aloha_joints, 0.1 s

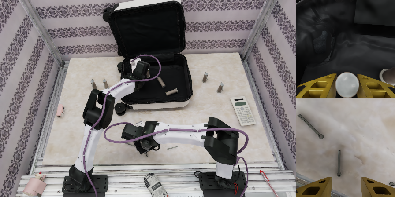R joints 70 103 74 -51 10 41, 150 27 72, 23 8 -97, 47 -88 3, 31. L joints -26 137 106 -15 -28 -26, 569 76 70, 77 11 -63, 14 -99 -1, 20. Camera -174 -15 977, 54 3 -84, -2 -100 -4
[-0.456, 2.385, 1.855, -0.260, -0.485, -0.446, 0.21, 1.217, 1.805, 1.285, -0.883, 0.183, 0.712, 0.34]

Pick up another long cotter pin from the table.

[-0.456, 2.385, 1.855, -0.260, -0.485, -0.446, 0.00, 1.232, 1.815, 1.305, -0.915, 0.130, 0.745, 0.33]
